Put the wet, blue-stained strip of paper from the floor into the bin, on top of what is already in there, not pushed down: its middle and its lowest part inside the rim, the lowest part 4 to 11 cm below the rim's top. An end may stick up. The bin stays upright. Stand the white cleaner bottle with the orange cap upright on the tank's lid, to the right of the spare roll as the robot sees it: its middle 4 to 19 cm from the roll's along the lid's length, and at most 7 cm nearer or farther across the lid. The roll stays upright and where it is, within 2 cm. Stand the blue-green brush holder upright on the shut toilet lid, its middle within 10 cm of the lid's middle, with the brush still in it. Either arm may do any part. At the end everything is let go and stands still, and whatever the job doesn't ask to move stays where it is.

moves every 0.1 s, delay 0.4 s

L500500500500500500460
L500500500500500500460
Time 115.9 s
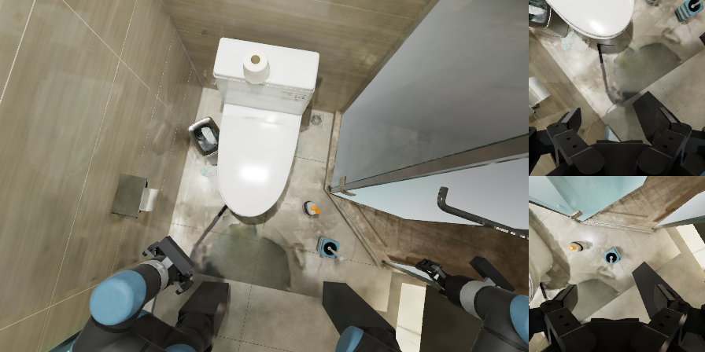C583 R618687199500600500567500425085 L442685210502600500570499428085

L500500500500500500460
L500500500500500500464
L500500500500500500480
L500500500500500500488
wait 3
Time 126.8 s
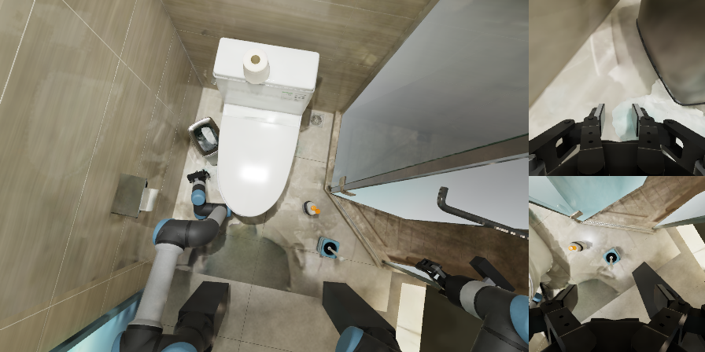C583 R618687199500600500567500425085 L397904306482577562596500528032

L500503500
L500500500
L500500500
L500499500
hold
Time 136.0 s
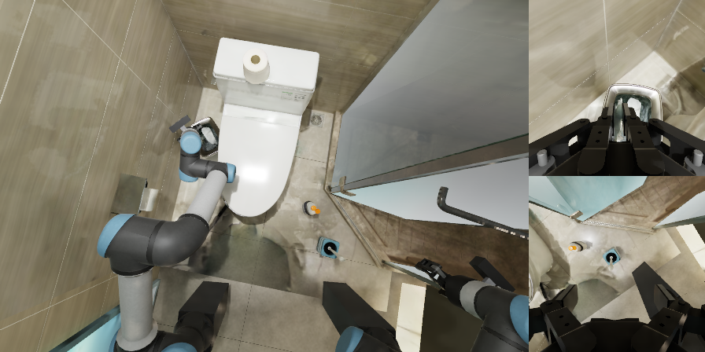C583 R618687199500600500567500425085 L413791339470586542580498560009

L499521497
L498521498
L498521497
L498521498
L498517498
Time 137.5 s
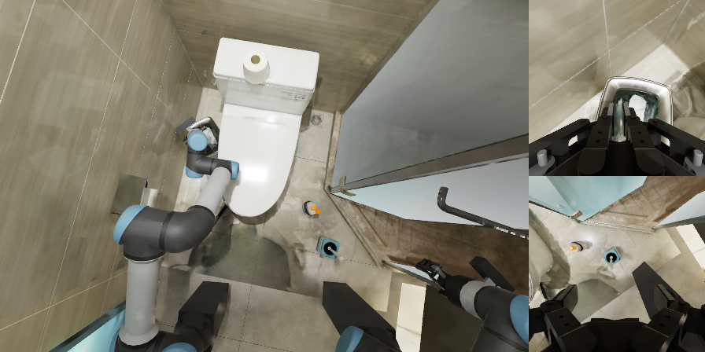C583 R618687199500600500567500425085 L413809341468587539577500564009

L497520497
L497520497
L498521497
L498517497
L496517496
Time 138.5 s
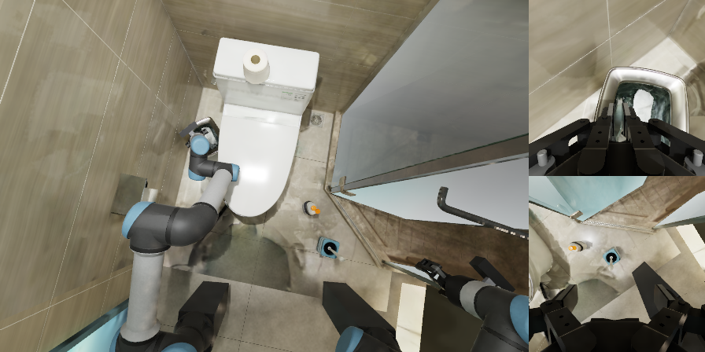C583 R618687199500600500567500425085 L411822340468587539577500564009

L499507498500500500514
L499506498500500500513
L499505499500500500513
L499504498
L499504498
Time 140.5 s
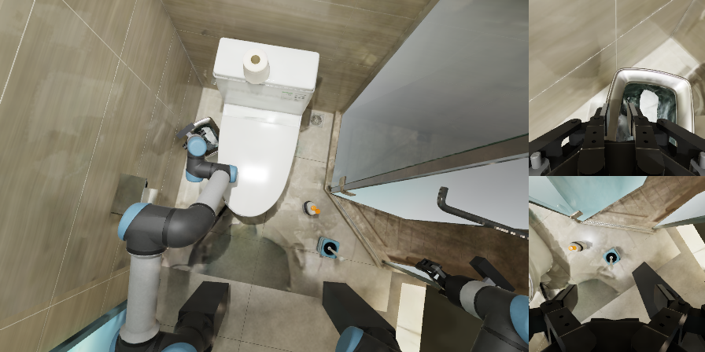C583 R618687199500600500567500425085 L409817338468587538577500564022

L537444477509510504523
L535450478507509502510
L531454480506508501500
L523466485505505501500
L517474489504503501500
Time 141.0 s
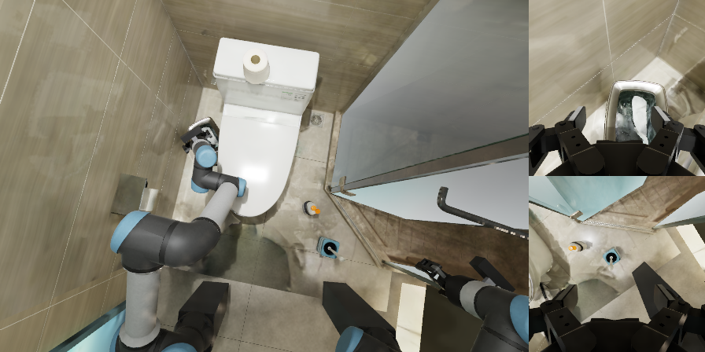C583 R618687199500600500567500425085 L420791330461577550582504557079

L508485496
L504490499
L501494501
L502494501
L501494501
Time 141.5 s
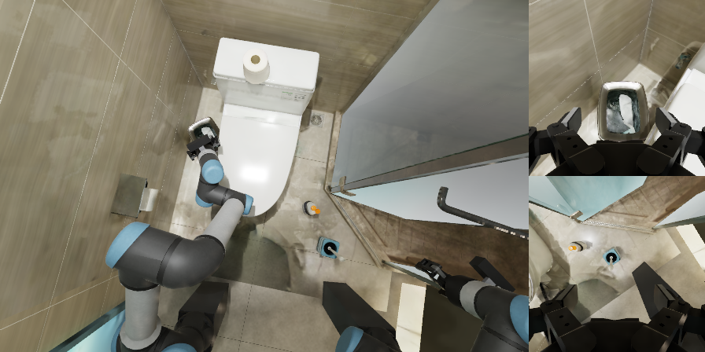C583 R618687199500600500567500425085 L431777322465573559587502549084

L501496501
L500498500
hold
hold
hold
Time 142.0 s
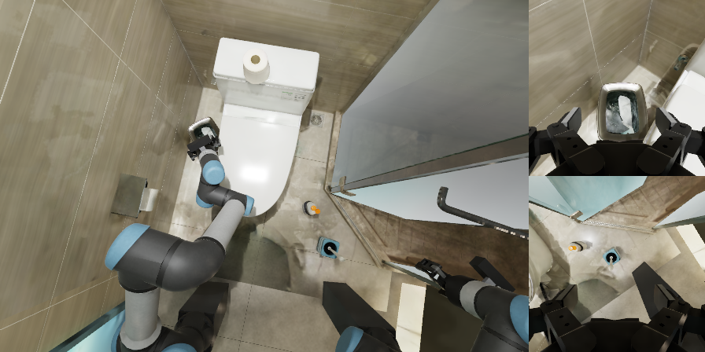C583 R618687199500600500567500425085 L431776322465572559587502549084

hold
L507501499500501500500
L528504495501503500500
L556509488501505501500
L584514477502508502500
L604520465502510503500
L618523452503512503500
L625523439504513502500
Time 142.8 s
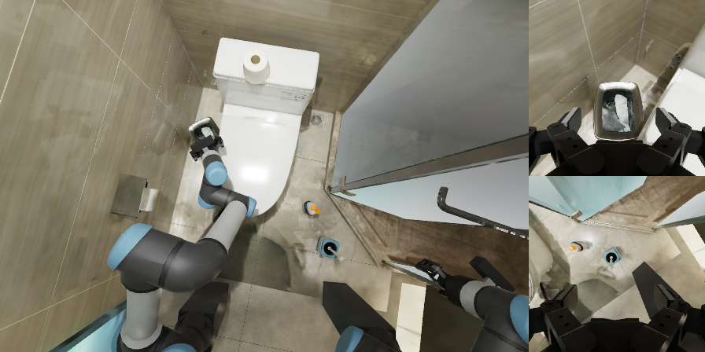C583 R618687199500600500567500425085 L437776321466572561588501547084

L625522426505514502500
L619520416506515502500
L609518410507516502500
L596516408507516501500
L581513410506515500500
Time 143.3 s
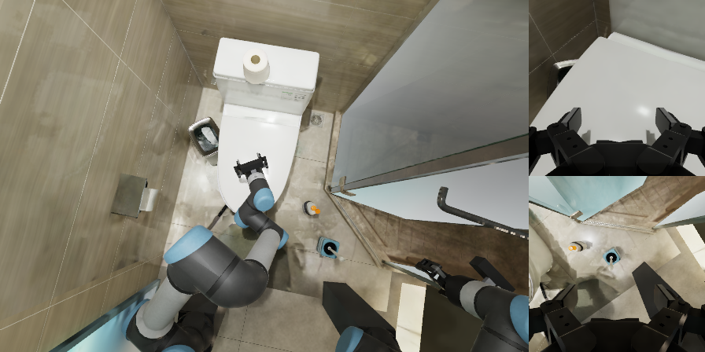C583 R618687199500600500567500425085 L488782301476567570595502531084

L565510417506513499500
L549508429505511499500
L534507445504509500500
L519506466502506500500
L506505485
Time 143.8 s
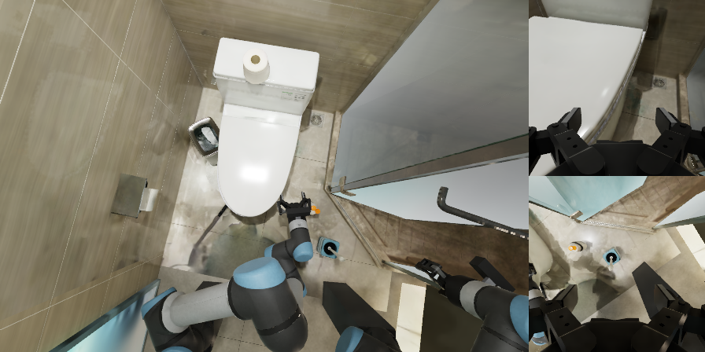C583 R618687199500600500567500425085 L535787261494558581600500507084

L499504496
L497504499
L498504500
L498504500
L498504500
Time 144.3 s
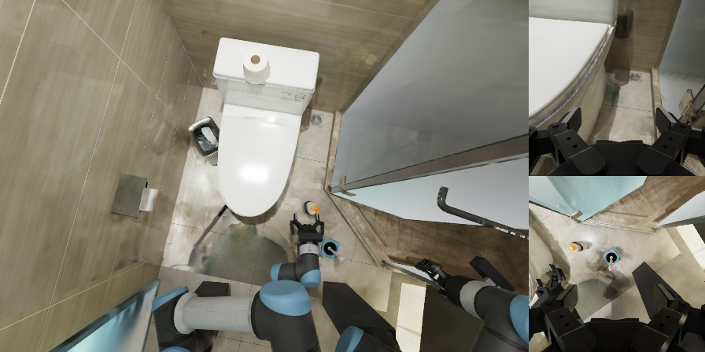C583 R618687199500600500567500425085 L548788243504554584600498496084

L499503500
L499502500
hold
hold
hold
hold
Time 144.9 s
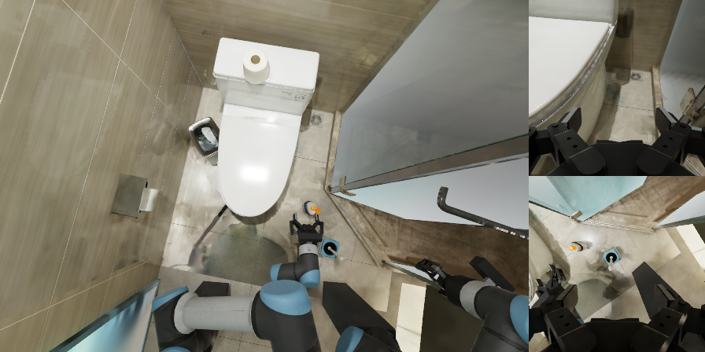C583 R618687199500600500567500425085 L548789243503554584600499497084

L505508499
L517528497501499501500
L533558493
L543585487
L543605482501499500500
L535615477502499500500
L524616476503499500500
L513605476
L505584480502500500500
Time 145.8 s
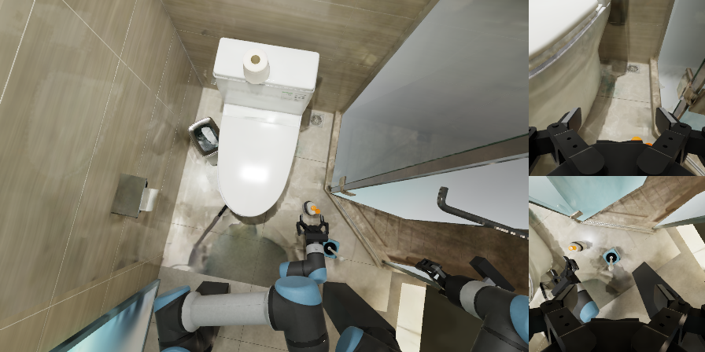C583 R618687199500600500567500425085 L559812240502554584600500498084

L500553486
L500523494
L500505498
hold
hold
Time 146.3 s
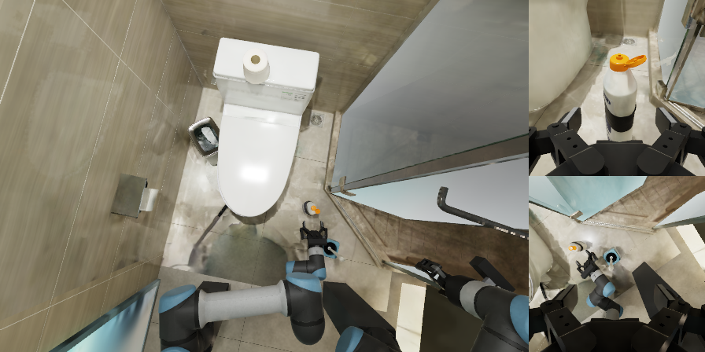C583 R618687199500600500567500425085 L568858230501551586600500499084

hold
L501502505
L501505511
L501507515
L501507515
L501507513
L501507514
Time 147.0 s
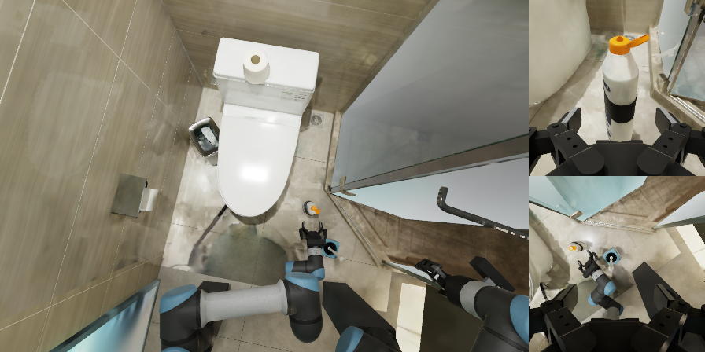C583 R618687199500600500567500425085 L568862230501550586600500498084

L500507514
L500507515
L500507515
L500507515
L500507515
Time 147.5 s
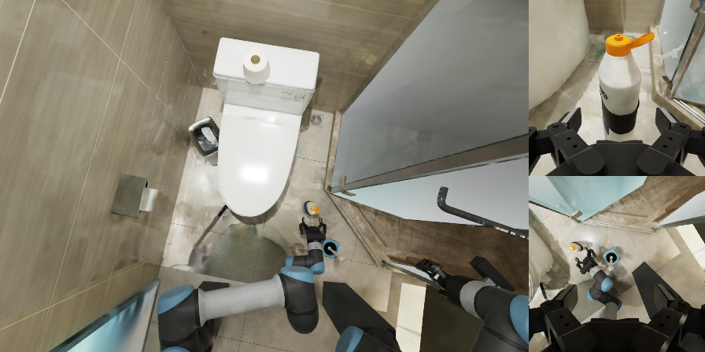C583 R618687199500600500567500425085 L568865236501550586600500498084

L500507515
L500505511
L499503505500499500460
L499501501500499500460
L500500500500500500460
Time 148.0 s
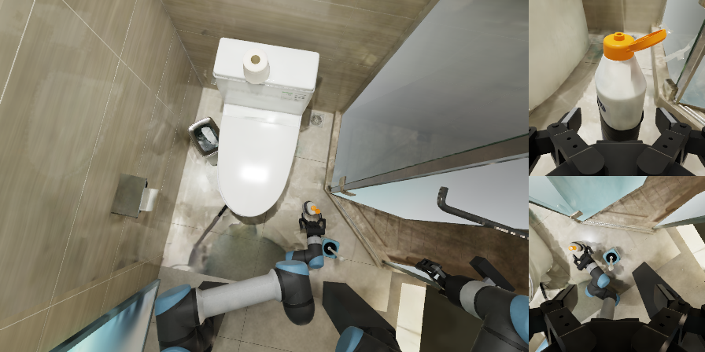C583 R618687199500600500567500425085 L568868243501550586600500498084

L501499500500500500460
L501500500500500500460
L500500500500500500460
L501500500500500500460
L500500500500500500460
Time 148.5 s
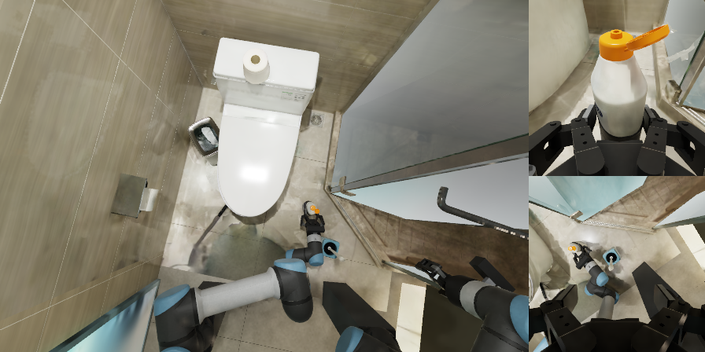C583 R618687199500600500567500425085 L568870245501550586600500499048

hold
hold
hold
hold
L500493500
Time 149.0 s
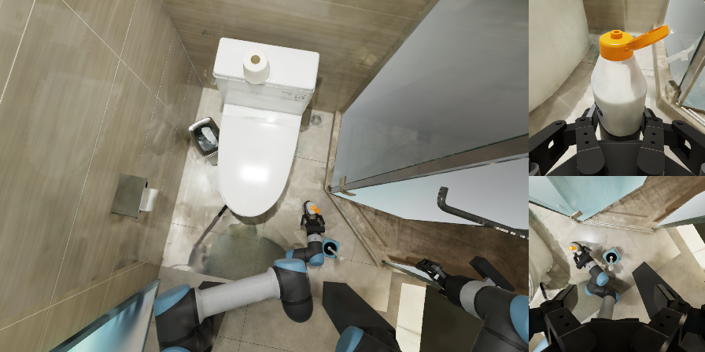C583 R618687199500600500567500425085 L568869245501550587600500499044

L500486500
L500469503
L501457505
L499442511500501499490
L498437516
L496432521
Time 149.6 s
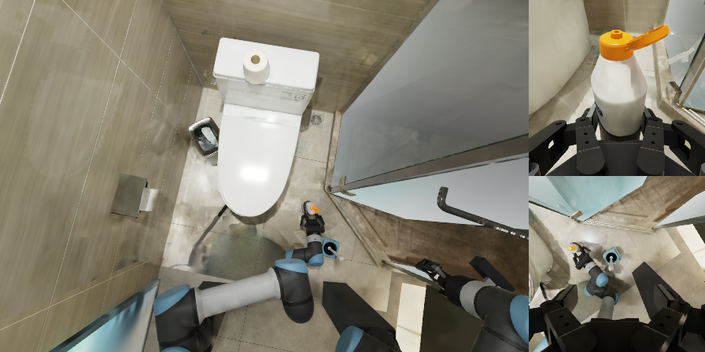C583 R618687199500600500567500425085 L567867245500550586600501499044

L496433522501501499490
L495433524
L495434525
L494434526501501499490
L494435526
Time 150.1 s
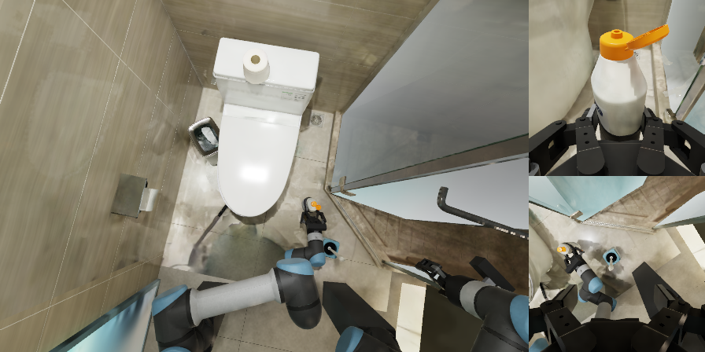C583 R618687199500600500567500425085 L564843250501551586600501498044

L493435527
L493435528500501498490
L493435529
L493436529
L492436530
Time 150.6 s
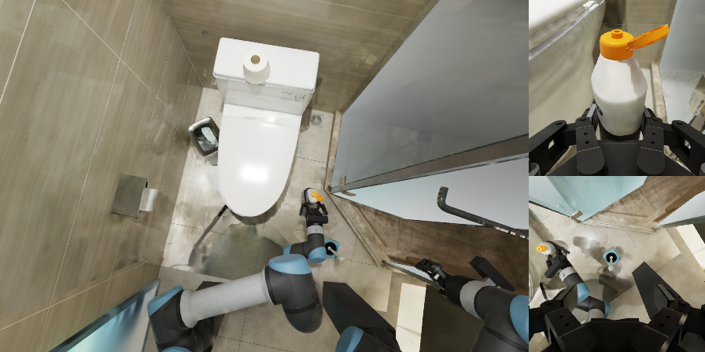C583 R618687199500600500567500425085 L560816261503550586600502496044

L491436531
L491437532
L491437531
L491438532
L491438532
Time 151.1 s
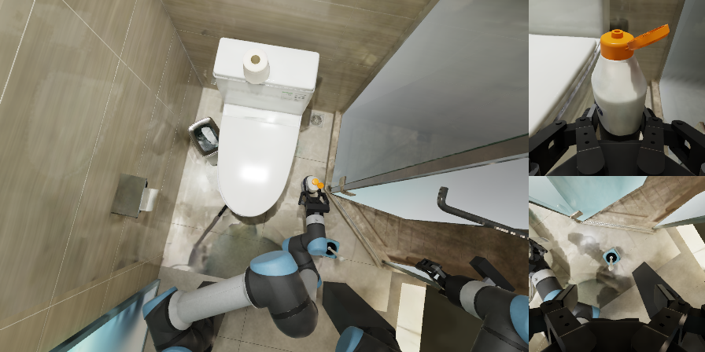C583 R618687199500600500567500425085 L556789274504551586600501495044

L491438534501501500490
L491438534
L490438535
L490438535
L490438536
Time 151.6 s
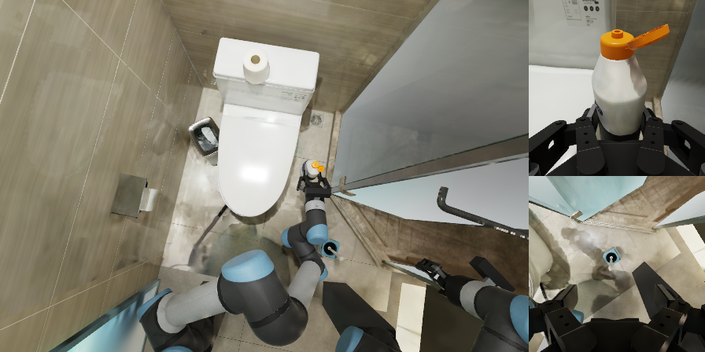C583 R618687199500600500567500425085 L551764288504551586600501495044

L490438537
L489439537
L489439538
L489439539
L489439539
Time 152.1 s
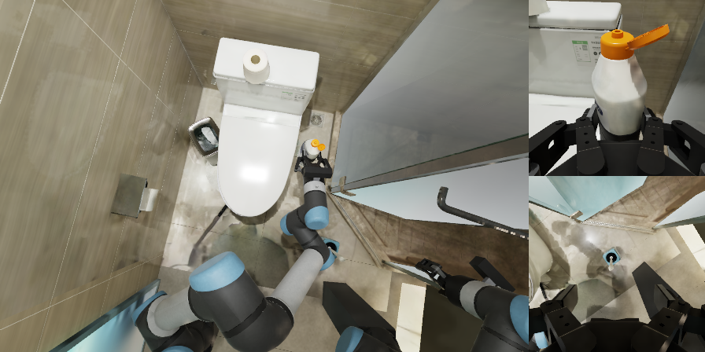C583 R618687199500600500567500425085 L546739304504551586600501494044

L488440540
L487441540
L486441541
L486442541
L485442542501501499490
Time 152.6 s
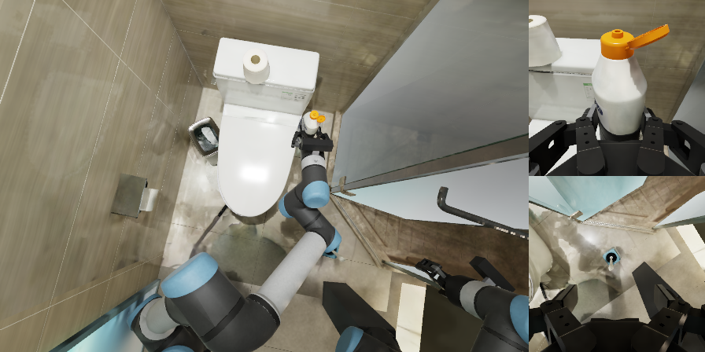C583 R618687199500600500567500425085 L541715321504551586600501494044

L485445543
L484448544501502499490
L483451544
L483458540501502499490
L485463536500502500490
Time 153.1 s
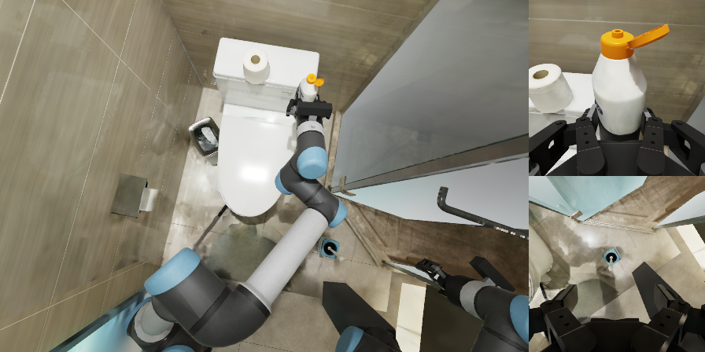C583 R618687199500600500567500425085 L535692340505551586600501493044

L489474527
L491480520500502500490
L495490509
L497494504
L499497500
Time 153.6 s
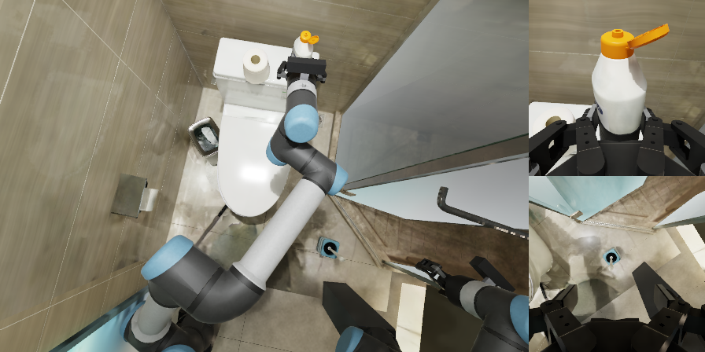C583 R618687199500600500567500425085 L528673358508551586600500490044

L499497500
L499497500
L499497500
L500497500
L500497500
L500498500
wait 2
L497510512
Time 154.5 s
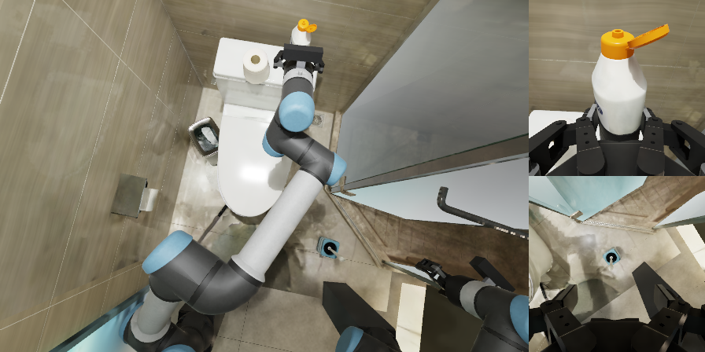C583 R618687199500600500567500425085 L527670362510551586599500489044

L491536537500501500490
L482562557500502500490
L481563551
L488537527
L497513507
L500503500
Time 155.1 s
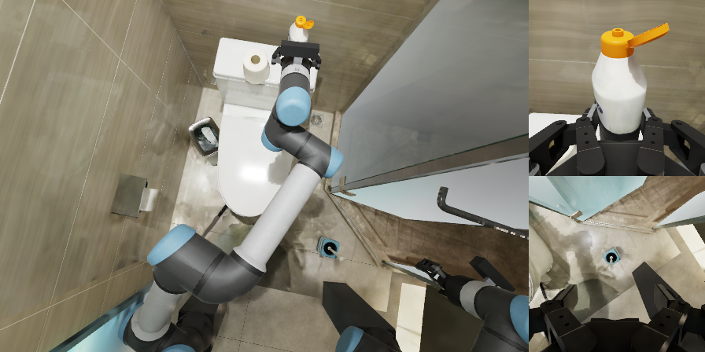C583 R618687199500600500567500425085 L525676370510550586599500488044

L500503500
hold
hold
L500502500
L500502500
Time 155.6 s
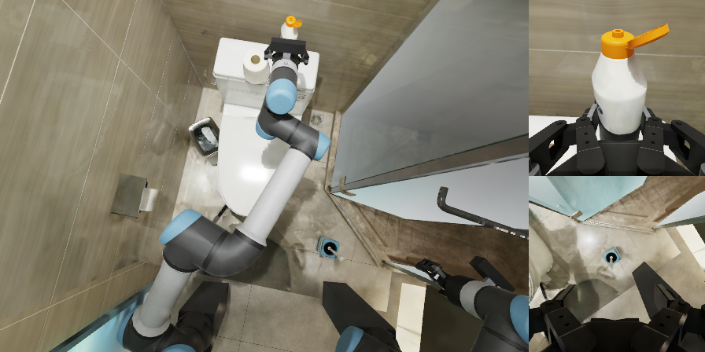C583 R618687199500600500567500425085 L520689379511550586599500487044

L500503500
L500504500
L500504500
L500505500
L500505500
L500506500
L500505500
L500506500
L500506501
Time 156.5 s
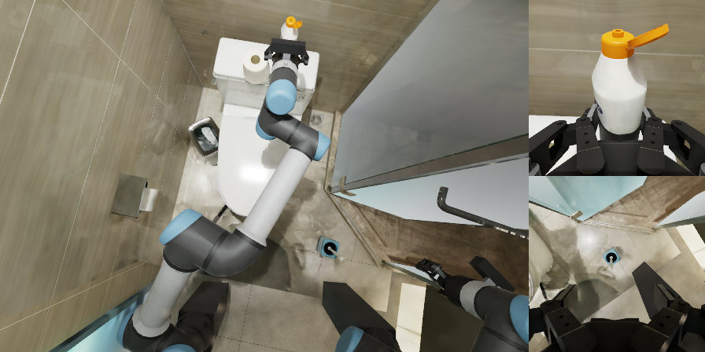C583 R618687199500600500567500425085 L521689379511550586599500487044

L500506501
L500506500
L500506500
L500506500
L500500500
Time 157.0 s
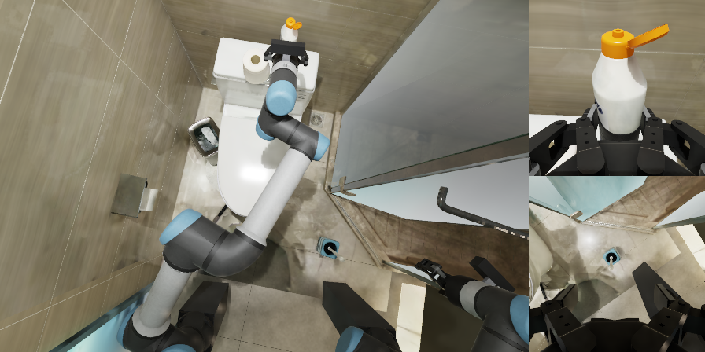C583 R618687199500600500567500425085 L521691379511550586599500487044

hold
hold
hold
hold
L500501500500500500536
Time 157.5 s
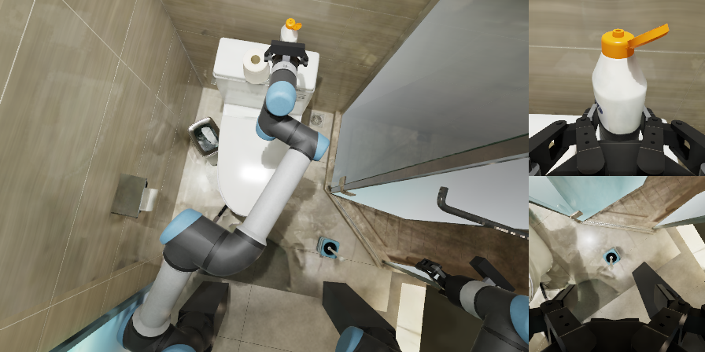C583 R618687199500600500567500425085 L521691379511550586599500487044

L500501500500500500536
L500500500500500500536
L500501500500500500529
L500501500500500500516
hold
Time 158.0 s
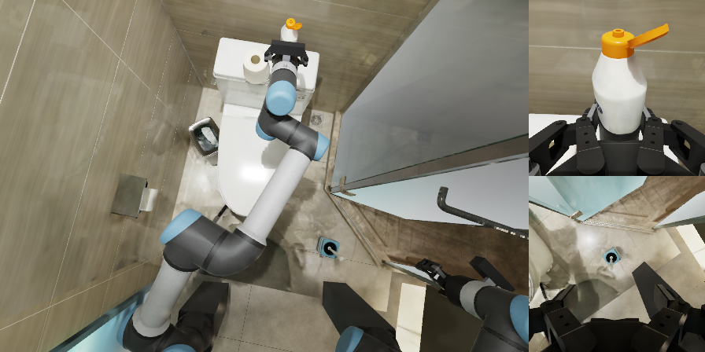C583 R618687199500600500567500425085 L521691379511550586599500487047

hold
hold
hold
hold
hold
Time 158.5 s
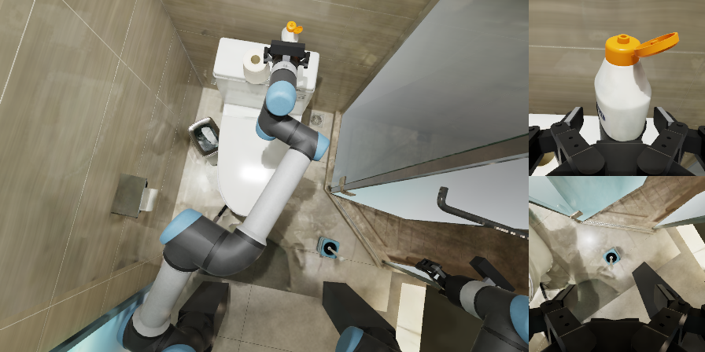C583 R618687199500600500567500425085 L521691379511550586599500487080

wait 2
L499497495
L499493490
L497482478
L496473468
L495464458501500499505
L495461455501500499505
L495461457
L495464460
L497473471
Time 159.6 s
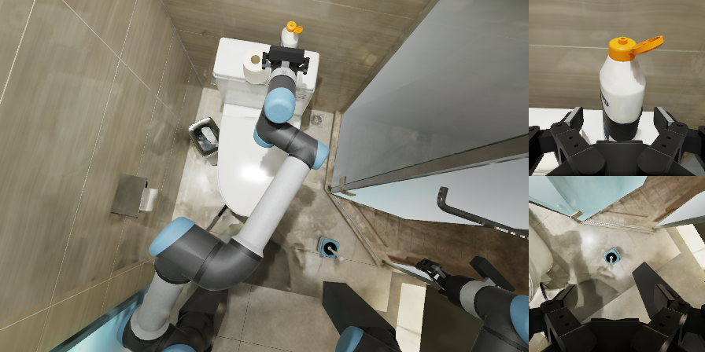C583 R618687199500600500567500425085 L519687371511551585599500487080

L498480479
L499488491
L500492495
L501495499
L501495499
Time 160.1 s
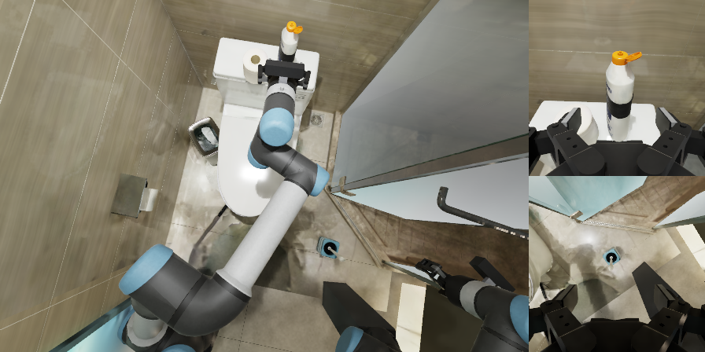C583 R618687199500600500567500425085 L517674354511551585599500487085

L500495499
L500495499
L500496500
L500497500
hold
hold
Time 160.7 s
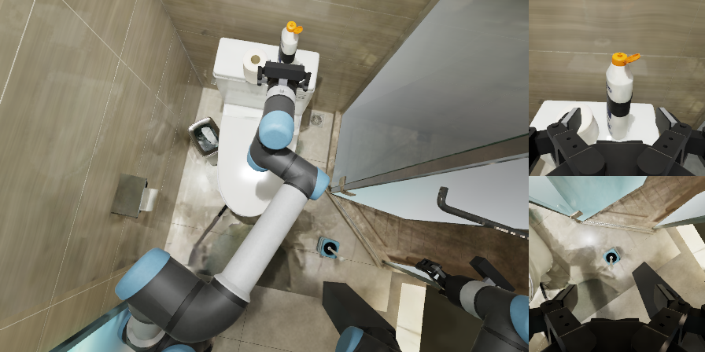C583 R618687199500600500567500425085 L517672352511550586599500487085

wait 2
L519528496498505503500
L563600481492518508500
L558594482493517507500
L586652456489527511500
L554601468493518508500
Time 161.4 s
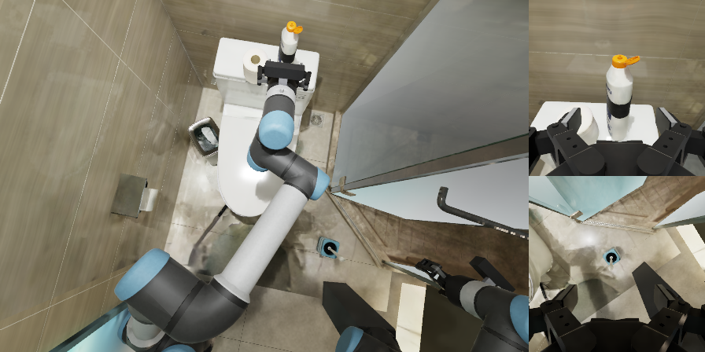C583 R618687199500600500567500425085 L517672352512550586599500486085

L585678426487533513500
L547607451492520507500
L565670407488532511500
L532595444494518506500
L537632412491527509500
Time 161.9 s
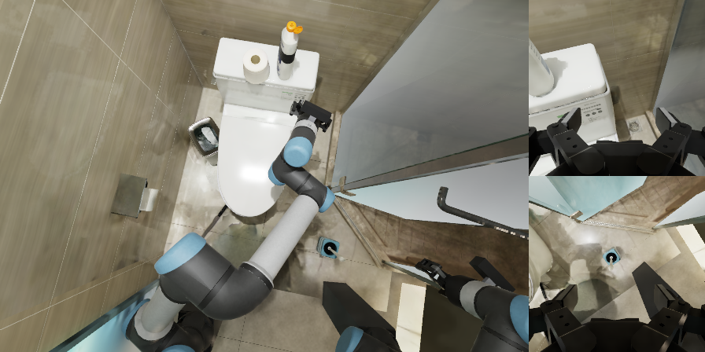C583 R618687199500600500567500425085 L548722338530563571589509455085

L519589434493519505500
L514573446494515505500
L502522485498504501500
L499507498
L499506498
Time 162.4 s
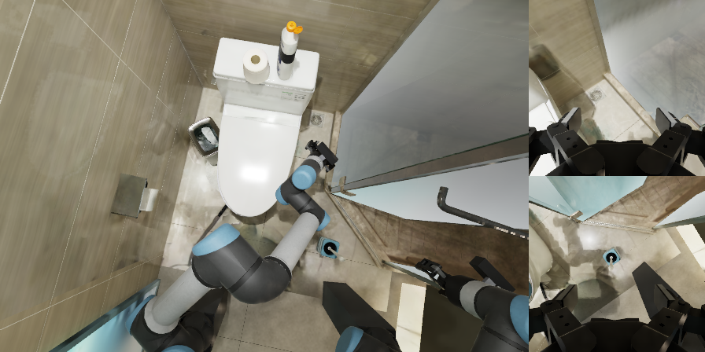C583 R618687199500600500567500425085 L569777306545576547563510423085

L498506499
L498506499
L499505499
L499503499
L499502500
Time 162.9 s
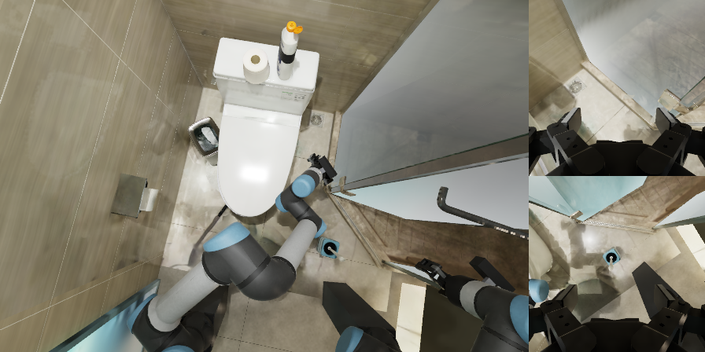C583 R618687199500600500567500425085 L571788297547578541557509418085

hold
hold
hold
hold
L512518481499505500500
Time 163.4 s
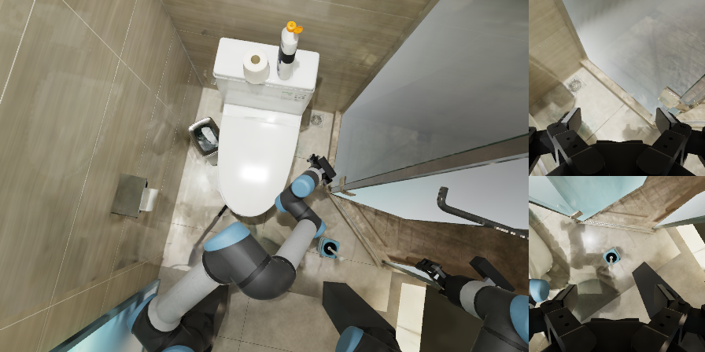C583 R618687199500600500567500425085 L571789297547578541556509418085

L537563432498520500500
L559617364496538500500
L542591391497531500500
L529600364496536499500
L512557417498521499500
L507591361496535498500
L490579366496533497500
L489567386497528497500
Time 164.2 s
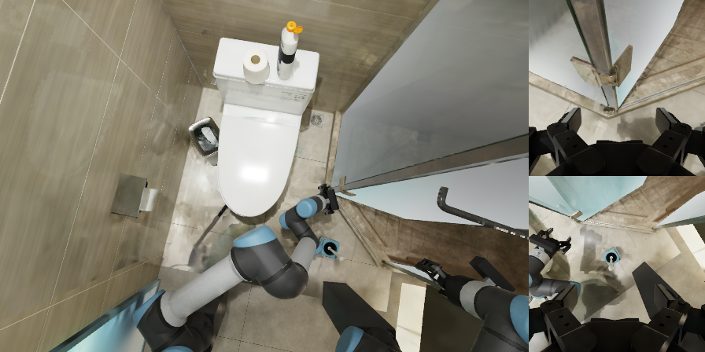C583 R618687199500600500567500425085 L587821259558579518522505403085

L488533438498515498500
L495511479500506499500
L496508484500504500500
hold
hold
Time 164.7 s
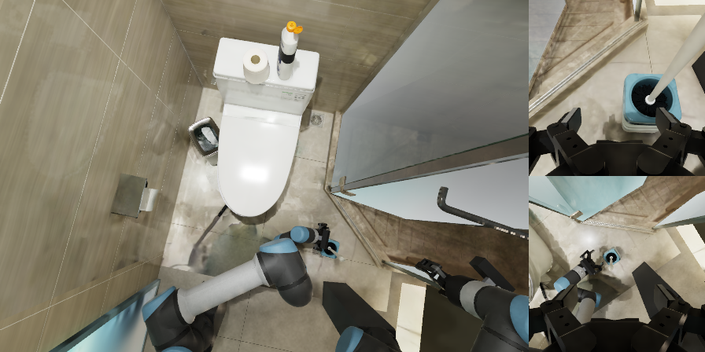C583 R618687199500600500567500425085 L587855207562577486477500403085

L502498500
L502498500
L501498500
L501498500
L501498500
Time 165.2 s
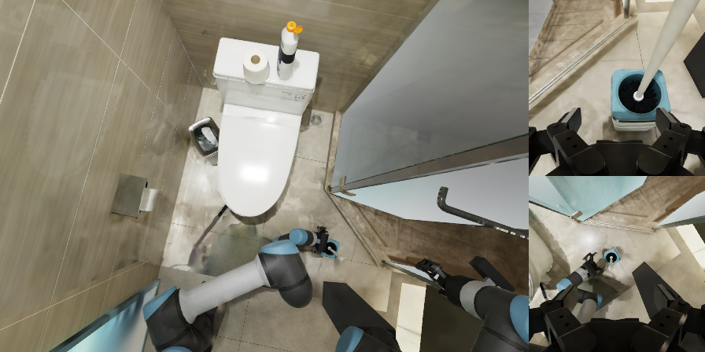C583 R618687199500600500567500425085 L585857202562577483473500404085

L502498500
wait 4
L505503499500500500460
L510507498500500500460
L513511497499500500460
L511513497499499500467
L505510497499499501483
L505511497500499501491
L506512496
L510514496
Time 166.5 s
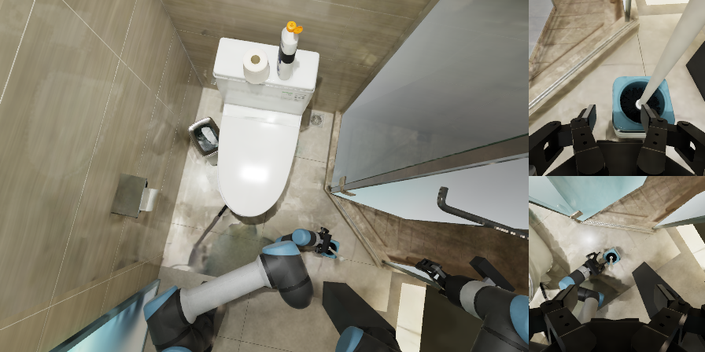C583 R618687199500600500567500425085 L590858202562576483473500404048

L509515495
L505512496
L502515497
L500518497
L501522497
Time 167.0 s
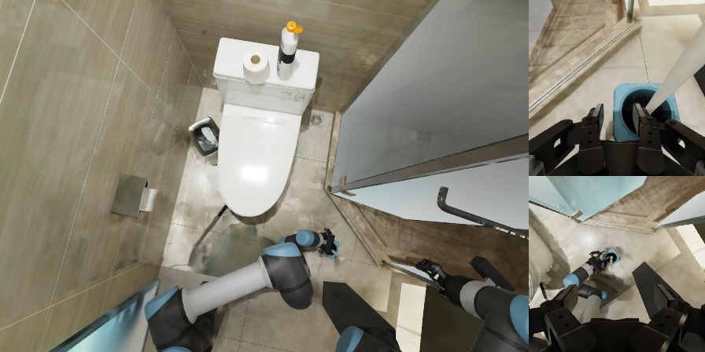C583 R618687199500600500567500425085 L595861201563576484474500403035

L501521497
L501521497
L501521497
L499516497500500501465
L497510498500500501465
